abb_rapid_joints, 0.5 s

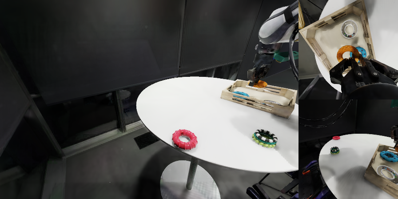R joints -11 17 -16 -114 4 130 -18, 546 -268 103, 1 -1 -100, 18 98 -1, 24. Camera 282 555 372, 77 -42 -47, -50 -87 -4
MoveAbsJ [-10.9,17.3,-16.1,-113.6,4.0,130.5,-17.7], vmax, fine, tool0;
g_MoveTo 24.0;

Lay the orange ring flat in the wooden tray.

MoveAbsJ [-18.1,40.0,-13.9,-88.7,9.1,127.2,-23.9], vmax, fine, tool0;
g_MoveTo 0.0;
